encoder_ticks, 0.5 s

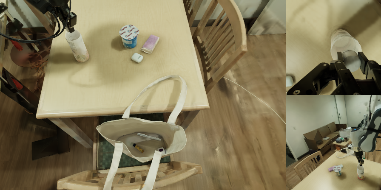R joints -1 13 -4 -147 -4 157 -34, 435 -49 198, -5 -4 -100, -55 84 0, 31. Camera 560 -702 740, 13 44 -89, 96 -27 1
2033,2198,2000,380,2008,3837,1657,31

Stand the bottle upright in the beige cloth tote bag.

2033,2202,2000,387,2008,3835,1656,0
